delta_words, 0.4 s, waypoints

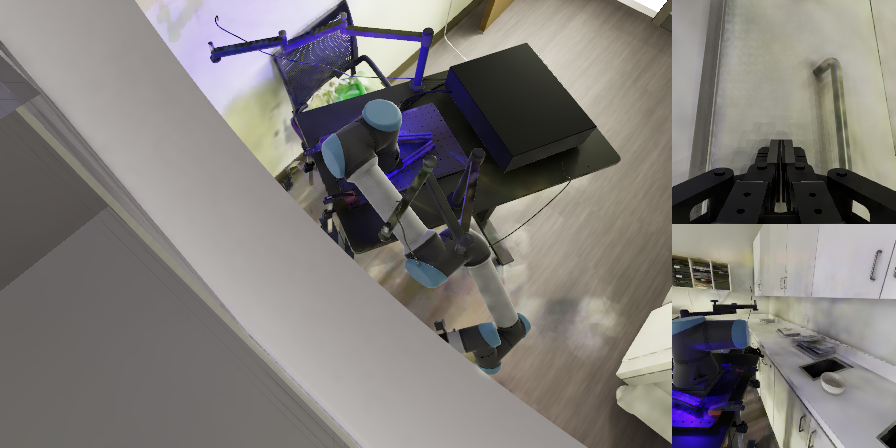R 220 1494 241, -92 36 -17, 29 90 31, 1. Camera 1608, 0 90 43, 100 0 0

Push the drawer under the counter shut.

R left 10 down 4 near 3 tipaway 0 close 1
